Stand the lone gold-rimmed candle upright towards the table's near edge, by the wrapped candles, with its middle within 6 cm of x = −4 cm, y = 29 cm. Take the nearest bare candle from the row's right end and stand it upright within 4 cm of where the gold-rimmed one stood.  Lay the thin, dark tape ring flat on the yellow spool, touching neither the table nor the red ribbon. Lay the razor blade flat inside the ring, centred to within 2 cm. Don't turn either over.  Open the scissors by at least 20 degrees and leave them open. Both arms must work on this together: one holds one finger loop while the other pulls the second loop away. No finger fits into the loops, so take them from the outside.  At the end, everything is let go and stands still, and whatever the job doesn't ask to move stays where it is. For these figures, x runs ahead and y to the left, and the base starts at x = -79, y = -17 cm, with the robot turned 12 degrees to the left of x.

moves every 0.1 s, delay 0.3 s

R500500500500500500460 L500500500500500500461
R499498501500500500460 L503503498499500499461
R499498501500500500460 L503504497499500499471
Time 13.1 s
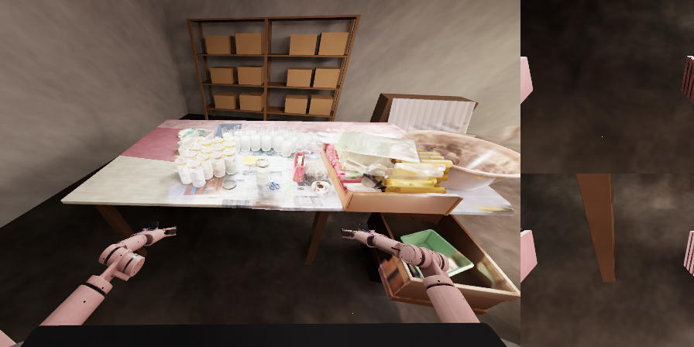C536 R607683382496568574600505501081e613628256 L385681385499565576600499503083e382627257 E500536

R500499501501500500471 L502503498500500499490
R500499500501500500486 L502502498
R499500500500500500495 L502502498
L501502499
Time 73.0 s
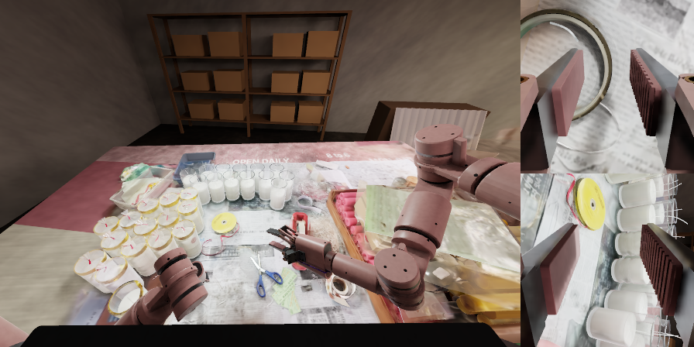C536 R509626335435544561484412545037e598558329 L447666313487596523586500551029e423626260 E500536

L500507500
L500511499499500500500
L500513500
L499508500
L499507499
L500509500
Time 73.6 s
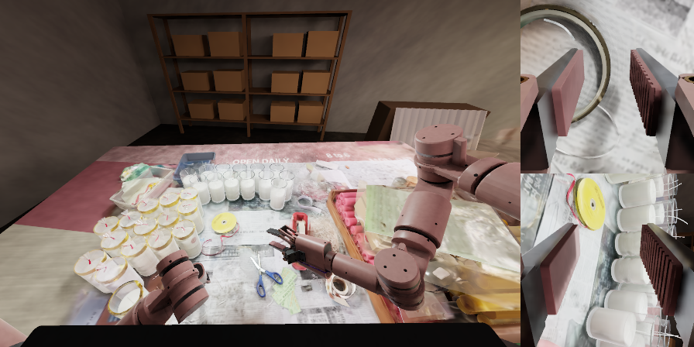C536 R509626335435544561484412545037e598558329 L447669314487596523586500551029e422626259 E500536

L500507500
L499505499
L500505500e493502504
L500504500e494502505
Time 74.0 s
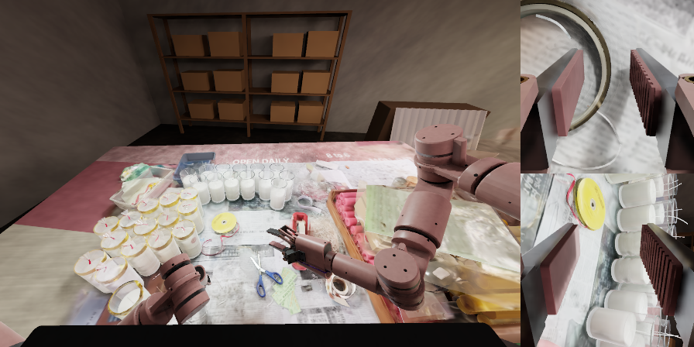C536 R509626335435544561484412545037e598558329 L447672314487596523586500551029e420627258 E500536

hold
L500500500500500500471
L500500500500500500471
L500500500500500500483
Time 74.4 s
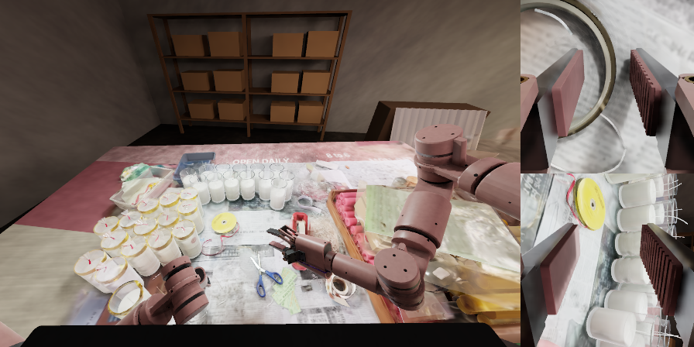C536 R509626335435544561484412545037e598558329 L447674313487597522586500551029e418627258 E500536

L500500500500500500493
L500500500500500500493
L500500500500500500493
L500497500
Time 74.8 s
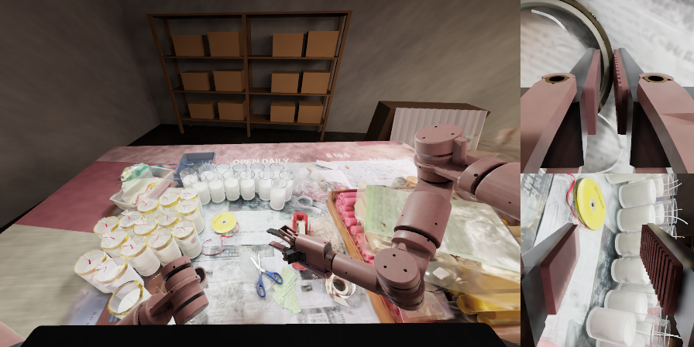C536 R509626335435544561484412545037e598558329 L447674313487597523586500551008e418627258 E500536

L500494500
L500490500
L500488501
L501488501
L501488500
L501489500
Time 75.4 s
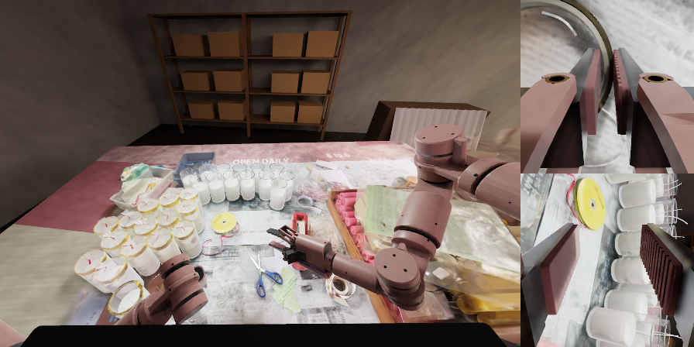C536 R509626335435544561484412545037e598558329 L447671313487597522586500551008e420627259 E500536

L501491501
L500496501
hold
hold
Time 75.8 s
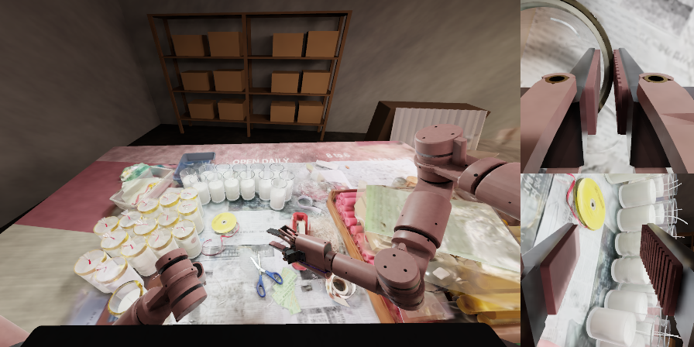C536 R509626335435544561484412545037e598558329 L447667313487597522586500551008e422626261 E500536

hold
L503500503500502500493e500500503
L510501512501507501493e499499510
L518502524503513502493e498498521
L525503534504517503493e497495530
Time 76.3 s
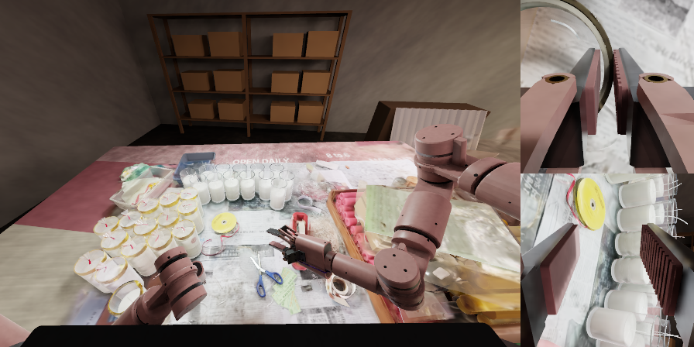C536 R509626335435544561484412545037e598558329 L447666313487597522586500551008e422626262 E500536

L528505541504520504493e497492539
L529506547503522505493e497487545
L526506551502522506493e498481550
L522506553501520506493e497475553
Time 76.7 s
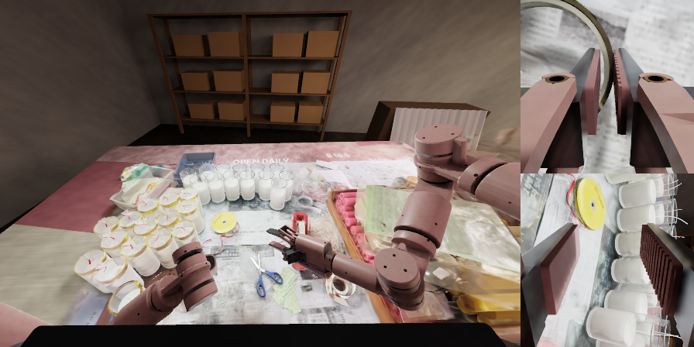C536 R509626335435544561484412545037e598558329 L456667324489595528595501531008e422624272 E500536

L515504555500516506493e497469554
L508499557498512505493e498463553
L503493558497509502493e498458549
L499486557497505499493e496456544
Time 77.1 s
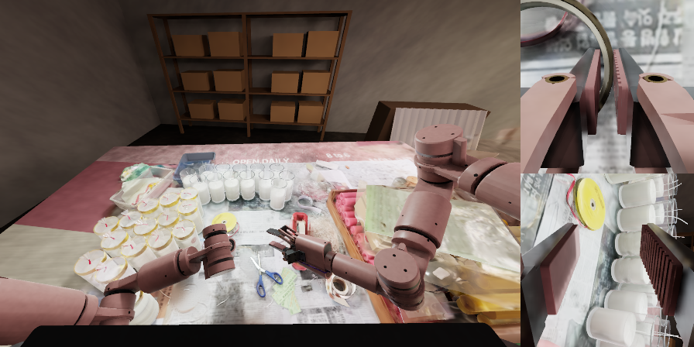C536 R509626335435544561484412545037e598558329 L468671345492594532600509499008e420615293 E500536

L497480555498501498493e497454538
L497474551498498496493e498455532
L498471544499497494493e497459525
L499473537500497494493e496466519
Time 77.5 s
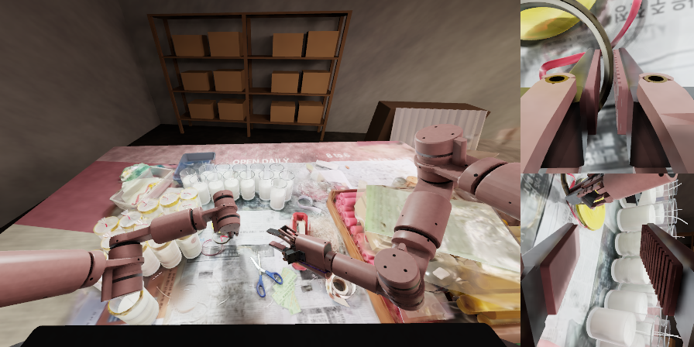C536 R509626335435544561484412545037e598558329 L469668368494596528599510487008e419598312 E500536

L499478528500497495493e498474513
L499485517500498497493e499485507
L500494506e499495502
hold
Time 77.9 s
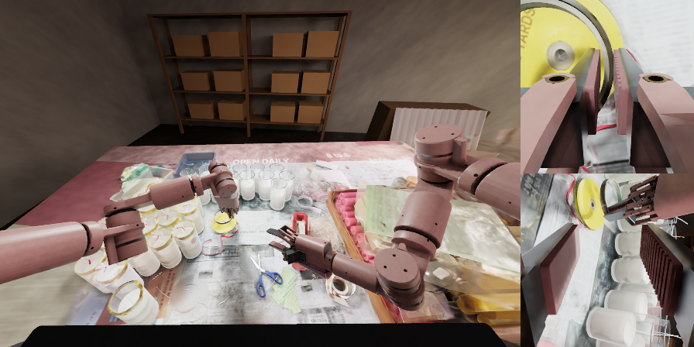C536 R509626335435544561484412545037e598558329 L469658385501597526599502490008e418583322 E500536

hold
hold
hold
L500504500
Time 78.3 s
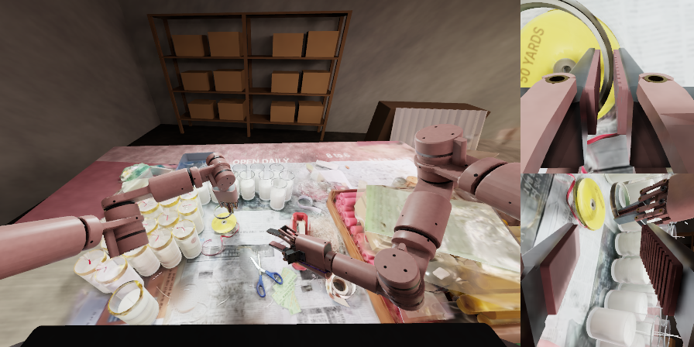C536 R509626335435544561484412545037e598558329 L468655388502596526600500491008e418579323 E500536

L499507499
L499510498
L500513498
L500514498
L500514497
L499514497
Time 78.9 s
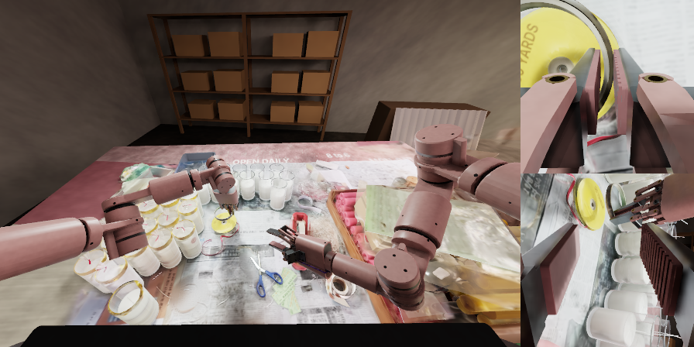C536 R509626335435544561484412545037e598558329 L469658387503597526600500491008e418581323 E500536

L499513498
L499513498
L500513498
L500512498
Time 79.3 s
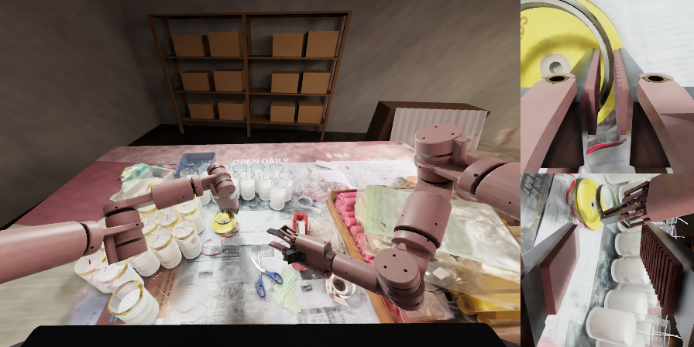C536 R509626335435544561484412545037e598558329 L468664387502597526600500491008e418583322 E500536

L500509499
L499507499
L500505499
L500503500
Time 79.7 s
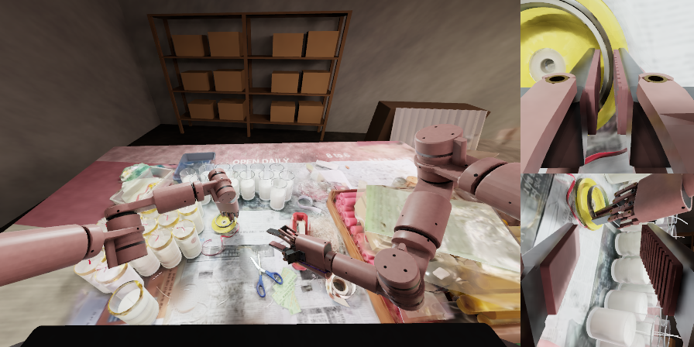C536 R509626335435544561484412545037e598558329 L468669386502597526600500491008e418585321 E500536

hold
L500500500500499499515
L500500500500499499515
L500501500500500500512
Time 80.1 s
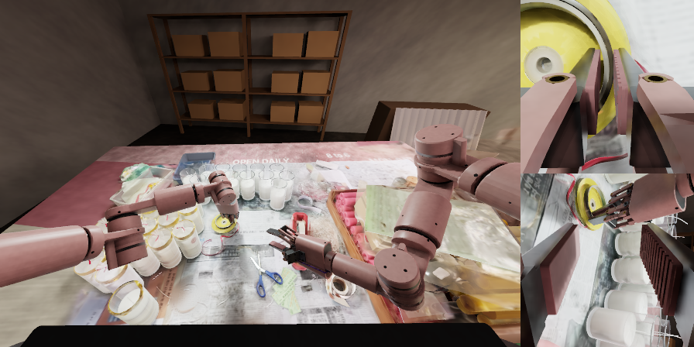C536 R509626335435544561484412545037e598558329 L468670386502597526600500491008e418586320 E500536

hold
hold
hold
hold
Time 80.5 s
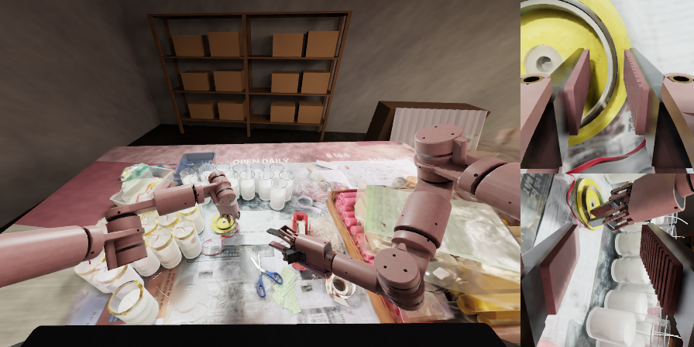C536 R509626335435544561484412545037e598558329 L468671386503597526600500492021e418586320 E500536

L500497500
L500494500
L499492500
L500490500
L500489501500500500507
L500488501500500500507
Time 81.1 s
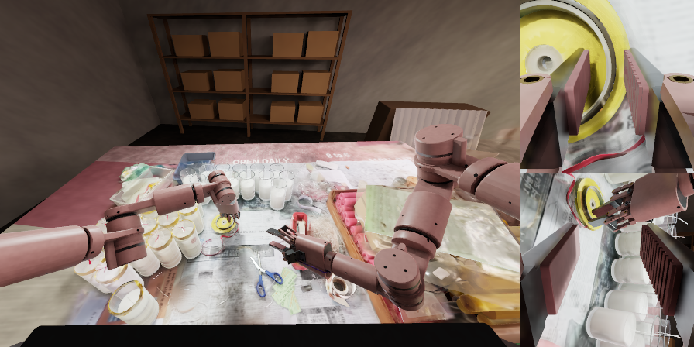C536 R509626335435544561484412545037e598558329 L468669386503596526600500491021e418586321 E500536

L500488500500500500510
L500489500501500500506
L500491501501500500507
L500493500
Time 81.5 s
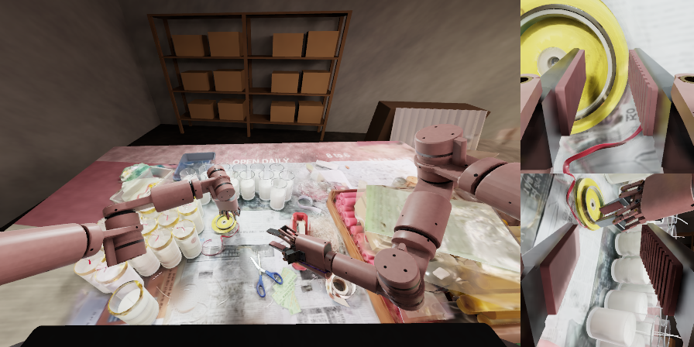C536 R509626335435544561484412545037e598558329 L468664386502597526600500491028e417584322 E500536

L500497500
hold
hold
hold
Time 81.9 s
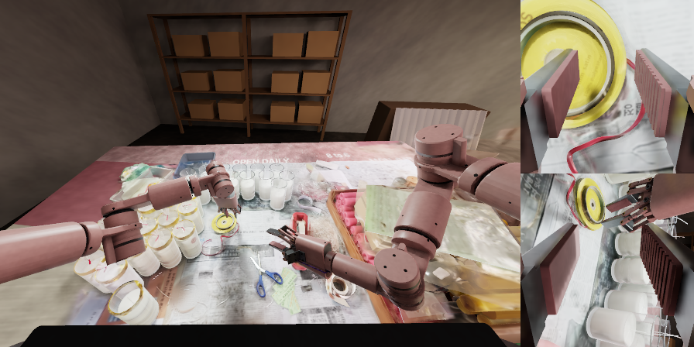C536 R509626335435544561484412545037e598558329 L468661386502596527600500491035e416584322 E500536

hold
L500499499499500499500e499500500
L500497495498501499500e496501501
L500494490496504498500e491503501
L499490485495506496500e486506501
L498486482494507494500e480508501
L496482479494509493500e478508500
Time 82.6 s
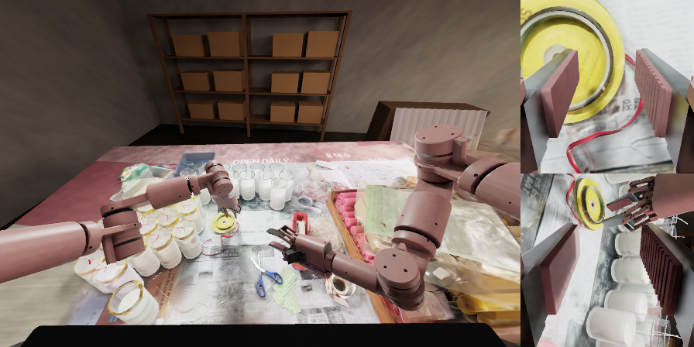C536 R509626335435544561484412545037e598558329 L468660384504597525599498490035e415584322 E500536

L493476478495511493500e475508500
L488471476496513493500e474508499
L484467476497515493500e472508498
L479465477499516493500e471508496
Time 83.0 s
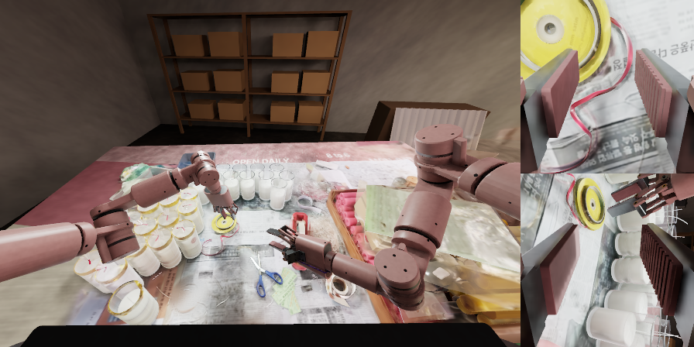C536 R509626335434544561484412545037e598558329 L467652376515598516597489477035e407586323 E500536

L474464477502517493500e470508495
L469465476505518495500e469508494
L465468477507518497500e471506493
L463471478508518498500e472505493
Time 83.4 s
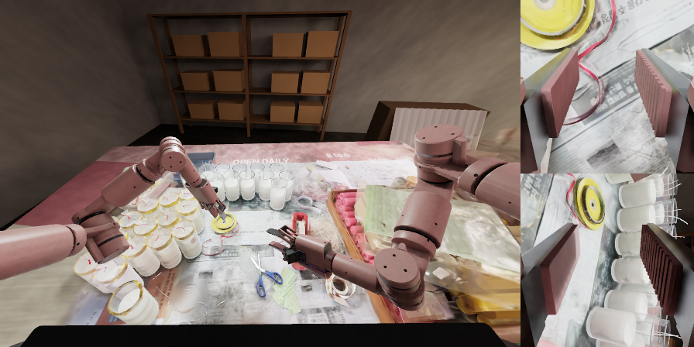C536 R509626335434544561484412545037e598558329 L460638365527596508587479455035e396589322 E500536

L461474479509517500500e474503493
L462478481510516502500e477502493
L464483483510514503500e479502493
L468487485509512503500e482501493
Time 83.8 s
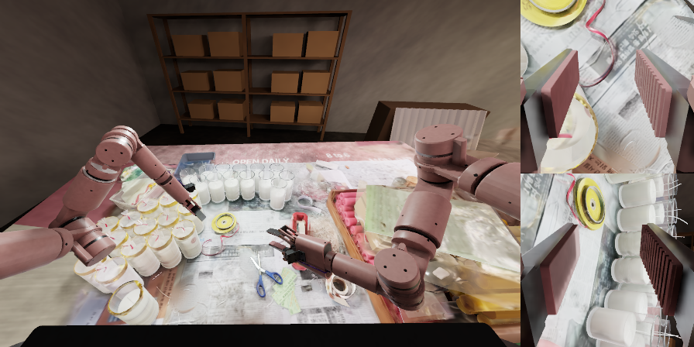C536 R509626335434544561484412545037e598558329 L445625355533594509570482431035e384592319 E500536

L474490488508510503500e486501495
L480493492506507503500e490500496
L488496495503504502500e494500498
L495499498e497500499
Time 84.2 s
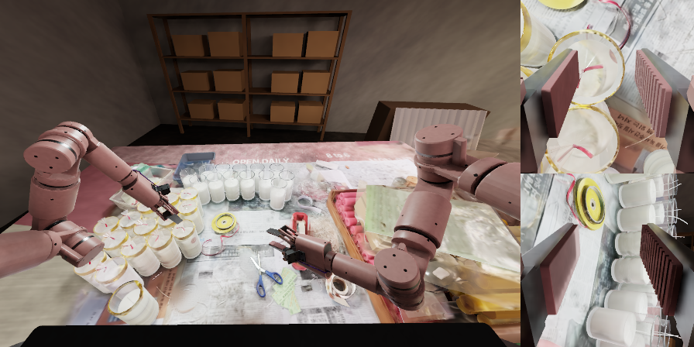C536 R509626335434544561484412545037e598558329 L431618347531594516555496417035e376592316 E500536

hold
hold
hold
hold
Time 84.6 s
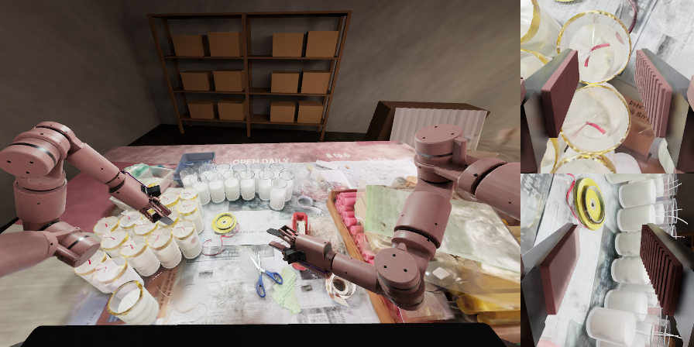C536 R509626335434544561484412545037e598558328 L427616345529594518551501414035e373592315 E500536

B496502499
B491504498
B487506497
B483507497
B482507497
B482507497
B482508497
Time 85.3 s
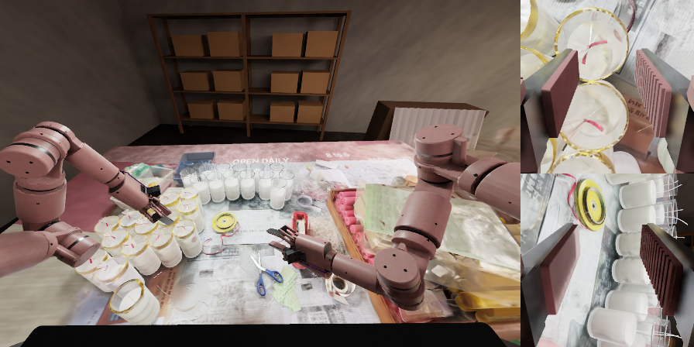C537 R506627333435544562484412545037e595558325 L424617344530594518550501414035e370593314 E500536

B482508497
B482508496
B482508496
B482508497
